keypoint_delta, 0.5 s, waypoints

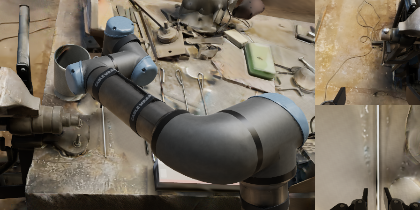R 20 838 737, -1 100 0, -99 -1 -15, 26. L -437 499 292, -12 87 47, 98 2 21, 88. Camera 881, 17 73 67, 97 -23 0

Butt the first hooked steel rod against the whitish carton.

R495528499495500498504500499
